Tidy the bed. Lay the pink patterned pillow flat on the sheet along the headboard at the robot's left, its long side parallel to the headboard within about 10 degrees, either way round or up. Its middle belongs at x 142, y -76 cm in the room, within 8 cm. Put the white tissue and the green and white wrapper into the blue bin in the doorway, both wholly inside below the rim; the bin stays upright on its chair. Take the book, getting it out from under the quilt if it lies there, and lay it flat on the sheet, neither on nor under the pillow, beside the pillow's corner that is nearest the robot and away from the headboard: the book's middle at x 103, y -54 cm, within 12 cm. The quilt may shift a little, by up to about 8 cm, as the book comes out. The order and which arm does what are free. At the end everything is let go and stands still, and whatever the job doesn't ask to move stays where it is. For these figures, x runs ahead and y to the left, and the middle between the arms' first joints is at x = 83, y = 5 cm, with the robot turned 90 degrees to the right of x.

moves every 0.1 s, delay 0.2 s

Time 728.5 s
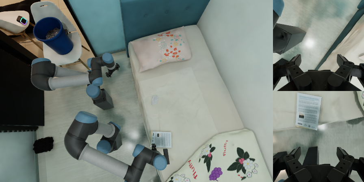C574 R532773205499600500510500400085 L448790376500600500571500571085

L594504483500526500500
L613510475500531500500
L627520465500534500500
L602519469500528500500
L608529460500530500500
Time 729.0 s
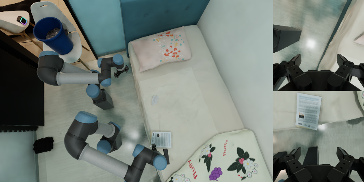C574 R532773205499600500510500400085 L469791372500600500584500554085

L613540450500532500500
L590534458500525500500
L598547446500529500500
L600559436500531500500
L580549447500525500500
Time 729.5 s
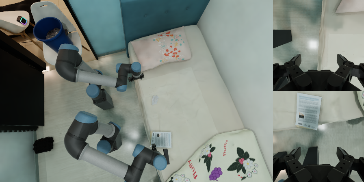C574 R532773205499600500510500400085 L501799360500600500597500526085

L582561437500527500500
L579570431500528500500
L562557444500522500500
L560565438500524500500
L554568438500523500500
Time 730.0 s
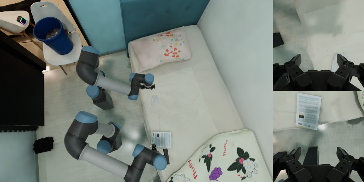C574 R532773205499600500510500400085 L529818341500600500600500495085

L549570438500523500500
L541565443500521500500
L530552456500516500500
L520535470500511500500
L512521482500506500500
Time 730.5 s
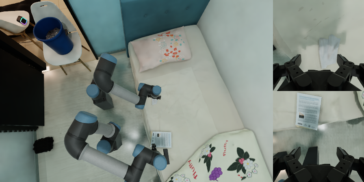C574 R532773205499600500510500400085 L543837323500600500596500473085

L507511491500503500500
L504506496
L503503498
L502502499
L502501499
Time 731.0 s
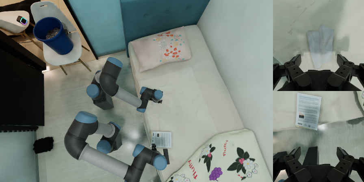C574 R532773205499600500510500400085 L545842319500600500595500469085

hold
hold
hold
hold
hold
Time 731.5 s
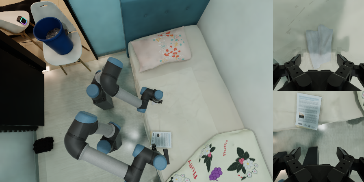C574 R532773205499600500510500400085 L546843319500600500595500468085

L499501501
L500501501500499500500
L501502502500498500500
L501503502500497500500
L501503502500497500500
L502503502500497500492
L502503503500497500492
L502503503500496500492
L503503503500496500490
L503503503500496500500
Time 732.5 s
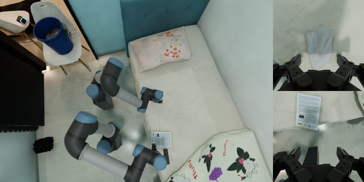C574 R532773205499600500510500400085 L546843319499600500596501471081

L503503503500496500500
L503503503500496500500
L503503503500497500500
L502503504
L502503504
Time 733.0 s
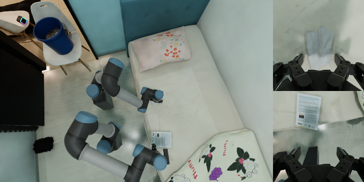C574 R532773205499600500510500400085 L547844320499600500597501474075

L502503504
L502503504
L502503504
L501504503500499500500
L501504503
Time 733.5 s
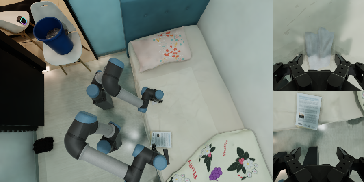C574 R532773205499600500510500400085 L547845320499600500597501475075

L501504502
L501504502
L501504502
L501504502
L501504502
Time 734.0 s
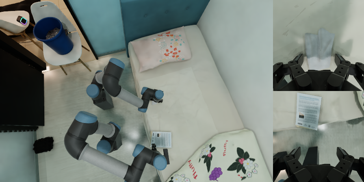C574 R532773205499600500510500400085 L548846321499600500597501475075

L501504502
L500500500
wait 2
L499498500
L499497501
L499496501
L499495501
L500496501
L500496501500500500495
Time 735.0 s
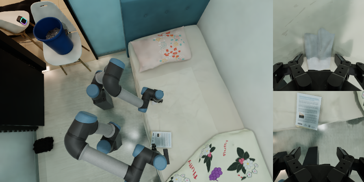C574 R532773205499600500510500400085 L548847321499600500597501476075

L500496500
L501495500500500500490
L501494500500500499490
L500495500500500500488
L500496500500500499488
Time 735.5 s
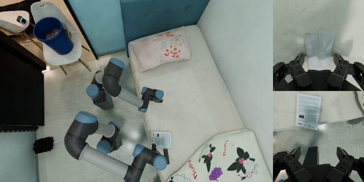C574 R532773205499600500510500400085 L547846321499600500597502476070

L500497500500500500479
L501497500500500499480
L500498500500500500485
L500498500500500500486
L500499500500500500488
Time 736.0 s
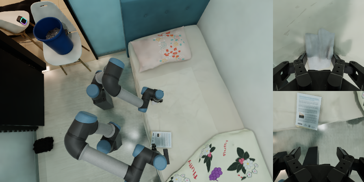C574 R532773205499600500510500400085 L548845321499600500597501476057

L500499500500500500488
L500500500500500500488
hold
hold
hold
hold
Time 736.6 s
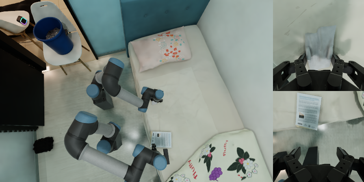C574 R532773205499600500510500400085 L548845321499600500597501476056

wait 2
L499490501
L499479501
L492462507500499500490
L484449514500497500491
L470442525500494500460
L458439536500492500460
L447440545500490500460
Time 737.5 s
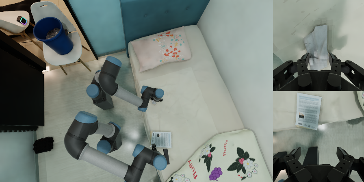C574 R532773205499600500510500400085 L546837322499600500597501476045

L456455537500492500460
L453456540500491500470
L450456542500490500485
L444452547500489500500
L455462538500491501500
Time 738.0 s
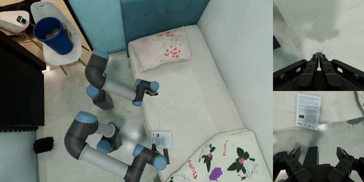C574 R532773205499600500510500400085 L532819334500600500599500485003

L452460540500491501500
L450458542500490501500
L444453547500489500500
L439449550500488500499
L452460540500491500499
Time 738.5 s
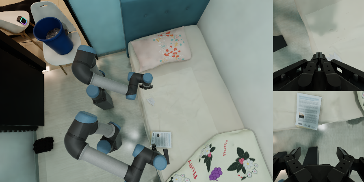C574 R532773205499600500510500400085 L518805346499600500600501495001

L450459541500490500499
L449457542500490501499
L444453546500489501499
L439448550500488501499
L452459539500491500499
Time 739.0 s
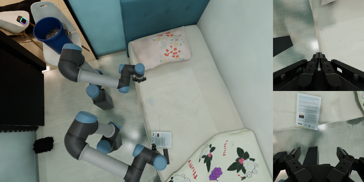C574 R532773205499600500510500400085 L504792358500600500600500504001

L451457540500491500499
L450456541500490500499
L445451546500489500499
L441447550500489500499
L453458539500491500499
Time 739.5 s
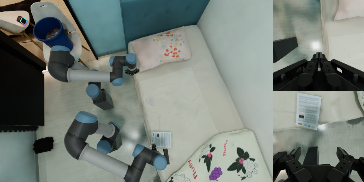C574 R532773205499600500510500400085 L488779371499600500599501515001

L452456540500491500499
L450455541500491500499
L445450546500489500499
L441446550500489500499
L453458539500491500499
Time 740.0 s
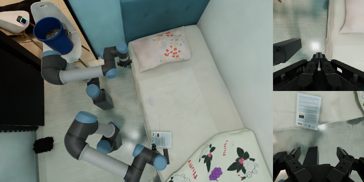C574 R532773205499600500510500400085 L473765383499600500597501525001

L457461535500492500499
L461465532500492500499
L471474524500494500499
L480482517500496500499
L489490510
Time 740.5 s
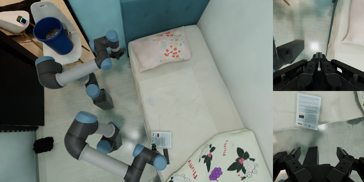C574 R532773205499600500510500400085 L457751396500600500594500534001

L495495506
L498498503
L499499502
hold
hold
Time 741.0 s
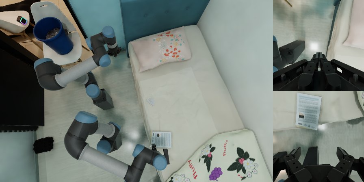C574 R532773205499600500510500400085 L454748398500600500593500536001

hold
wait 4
L501501500500500500540
L500501500500500500540
L500501500500500500540
L500501500500500500540
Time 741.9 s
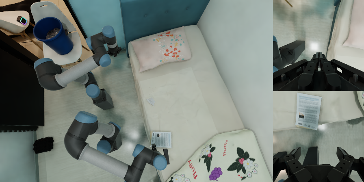C574 R532773205499600500510500400085 L454748399499600500593501536001

L500501500500500500540
L500500500500500500540
L500500500500500500540
L500500500500500500540
L500500500499500500531
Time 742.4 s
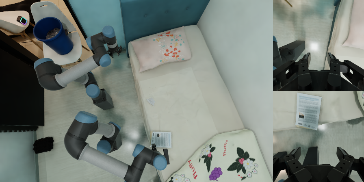C574 R532773205499600500510500400085 L455748399500600500593500536047

L500500500499500500517
L500500500500500500505
hold
hold
hold
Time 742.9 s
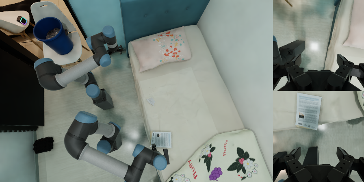C574 R532773205499600500510500400085 L455748399499600499593501536084

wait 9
L502501500499501500500
L508504500499504500500
L518509500500510500500
L531515499500516500500
L544522497500524500500
L556530495500531500500
L567538491500538500500
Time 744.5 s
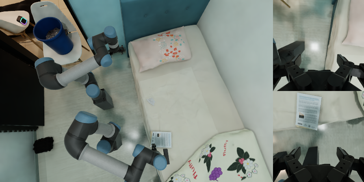C574 R532773205499600500510500400085 L459750399500600500596500528085

L576546486500544501500
L584553480500549501500
L589560472500554501500
L593567464500558501500
L594573456500561501500
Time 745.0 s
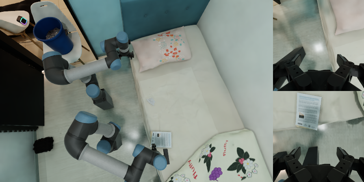C574 R532773205499600500510500400085 L478760396500600500600500491085

L593579447500564501500
L569563457500549501500
L566566451500550501500
L563570444500552501500
L564578435500558501500
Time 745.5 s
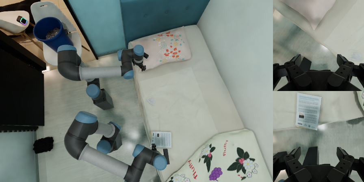C574 R532773205499600500510500400085 L505780384500600500577500436085

L562585425500562501500
L546568440500549501500
L541569437500550501500
L535570434500550501500
L532575428500553501500
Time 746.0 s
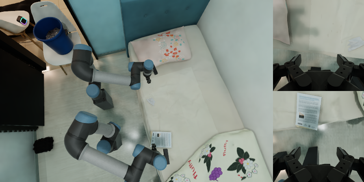C574 R532773205499600500510500400085 L524801365500600501531501405085

L528578424500555501500
L522577425500554501500
L516574428500551501500
L510568434500547501500
L506560442500541501500
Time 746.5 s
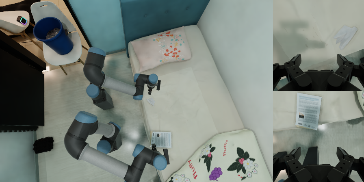C574 R532773205499600500510500400085 L534824343500600501472501404085

L502551451500535501500
L500542461500528501500
L498531472500520501500
L498521482500513501500
L497513490500507501500
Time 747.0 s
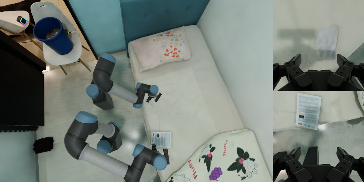C574 R532773205499600500510500400085 L536838328501600501440501420085

L497508495500504501500
L497506497
L498505499
L498504499
L498504500
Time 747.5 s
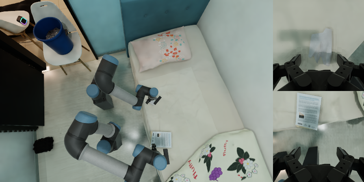C574 R532773205499600500510500400085 L536842325501600501434501425085

L498503500
hold
hold
hold
hold
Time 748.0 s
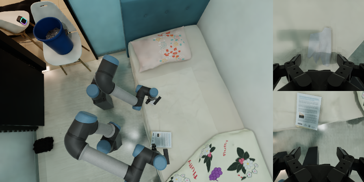C574 R532773205499600500510500400085 L535843324500600501433500425085

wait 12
L501499499
L502500499500502499500
L502501498
L503501498
L502502498500503500493
L502503498500503500493
L502503498500504500493
L502504497500504500490
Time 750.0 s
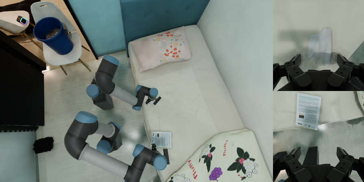C574 R532773205499600500510500400085 L536843324501600501432501426085

L502505497500504500500
L502505497500504500500
L502505497500504500500
L502505498500503501500
L502505498
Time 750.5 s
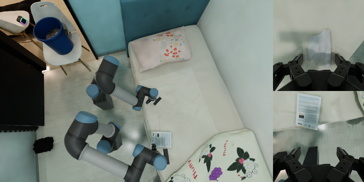C574 R532773205499600500510500400085 L536843323501600501430501429075

L502505497500502501500
L502505497
L502505497500502500500
L502505497
L502505497500503500500
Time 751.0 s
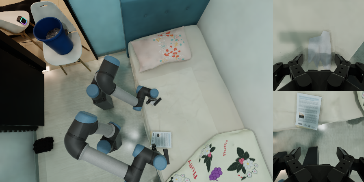C574 R532773205499600500510500400085 L537844323501600501428501430075

L501506497
L501506497
L501506498
L502506498
L502506498
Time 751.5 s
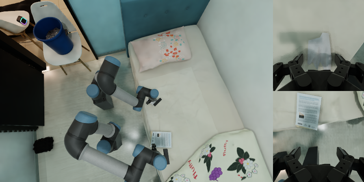C574 R532773205499600500510500400085 L538844322501600500427501432075

L502506498
L502505498
L501506498
L501506498
L500506499
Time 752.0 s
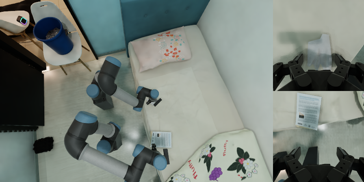C574 R532773205499600500510500400085 L538845322501600500427501432075

L500507499
L500507499
L500507500
L500507500
L499507500
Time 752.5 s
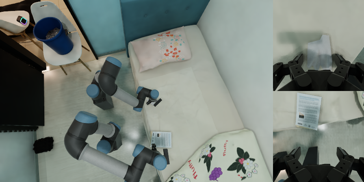C574 R532773205499600500510500400085 L539846321501600500427501432075

L500500500
hold
hold
hold
hold
hold
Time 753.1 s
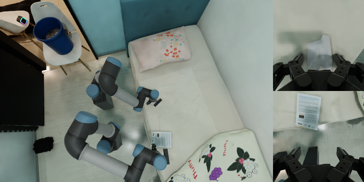C574 R532773205499600500510500400085 L539847321501600500427501432075

hold
L500499500500500499496
hold
L500498500500500499490
L499498500500500500490
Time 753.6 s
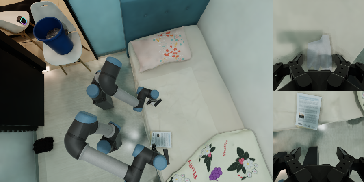C574 R532773205499600500510500400085 L539847321501600501427501432075

L499498500500500500487
L499499500500500500488
L498498500500500500479
L498499500500500500480
L498500501500500500485
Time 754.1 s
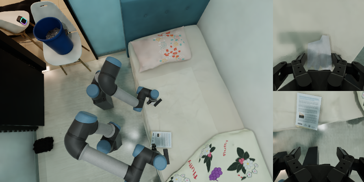C574 R532773205499600500510500400085 L539846321501600500426501432062

L498500501500500500485
L499500501500500500485
L499500500
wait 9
L500493500
L500486500
L500473500
L500461500
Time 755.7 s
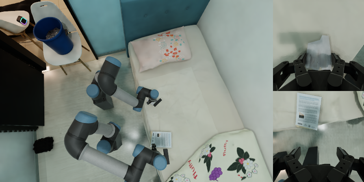C574 R532773205499600500510500400085 L538845321502600500426501432059

L497449504500497500490
L493440507500495500490
L481435518500488500490
L470433529500482500490
L459434540500476500490
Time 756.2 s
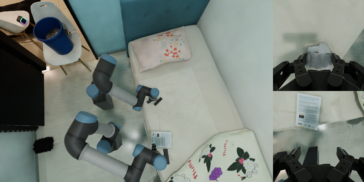C574 R532773205499600500510500400085 L537834322501600500428501431059

L450436548500472500490
L459453539500477501490
L456454542500475501490
L453454544500474501490
L448449548500471501490
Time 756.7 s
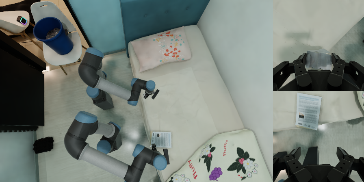C574 R532773205499600500510500400085 L526814332501600500445501417058

L458460539500476500490
L455457541500475500490
L453455543500474500490
L447450548500471501490
L457460539500477501490
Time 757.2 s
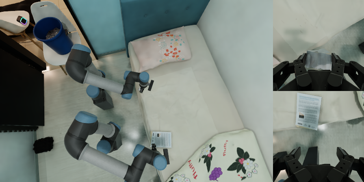C574 R532773205499600500510500400085 L513801344501600501468501405058

L455458541500475501490
L453455543500474500490
L449450548500471500490
L444444552500468500490
L456456541500475500490
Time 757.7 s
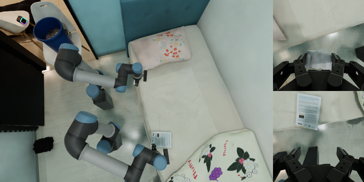C574 R532773205499600500510500400085 L498786358500600501497501400058

L454454542500474500490
L453453543500473500490
L448448548500471500490
L459458538500476500490
L456455541500475500490
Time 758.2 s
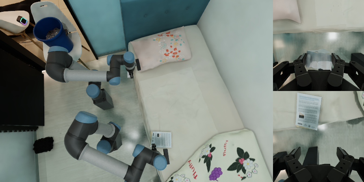C574 R532773205499600500510500400085 L485773370500600501523501403058

L454453542500474500490
L449448547500471500490
L458458538500477500490
L455455540500475500490
L453453542500474500490
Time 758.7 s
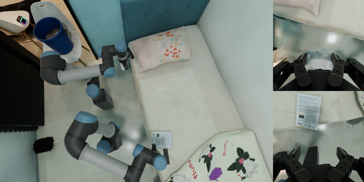C574 R532773205499600500510500400085 L471759383500600501548501413058

L456455541500475500490
L458458538500476500490
L470469528500483500490
L480480518499489501490
L489489510499494501490
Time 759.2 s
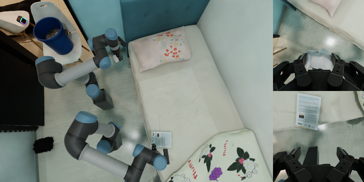C574 R532773205499600500510500400085 L458746395500600501569501428058

L495495506499497501490
L498498503
L499499502
hold
hold
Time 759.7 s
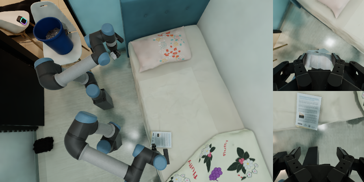C574 R532773205499600500510500400085 L454743398499600500574501433058

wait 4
L500500502501498499490
L499498510501493499490
L496495522502486498490
L490492538502476498490
L484488555503466497490
